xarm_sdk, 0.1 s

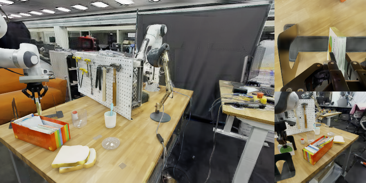R 548 466 129, -3 0 -100, -90 44 3, 17. Camera 161 -475 481, 83 46 -31, 50 -87 4
arm.set_servo_cartesian([548.1, 465.8, 128.6, 178.3, -1.0, -116.1])
arm.set_gripper_position(168)

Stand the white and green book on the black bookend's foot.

arm.set_servo_cartesian([560.2, 472.8, 118.4, 180.0, -0.3, -116.1])
arm.set_gripper_position(0)
